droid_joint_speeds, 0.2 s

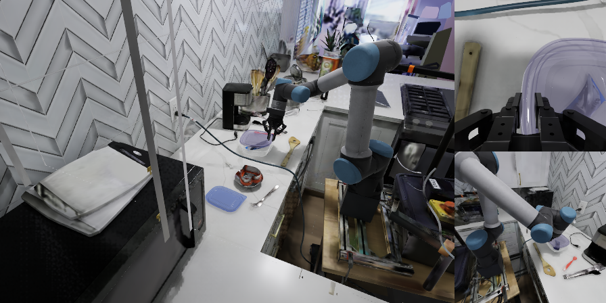R joints -213 -80 117 -116 -72 -131, 484 -67 99, 2 35 -94, 99 10 6, 14. Camera 159 1153 875, 35 -74 -57, -90 -43 0

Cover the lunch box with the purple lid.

[0.00, 0.00, -0.01, 0.01, 0.00, 0.00, 1.00]
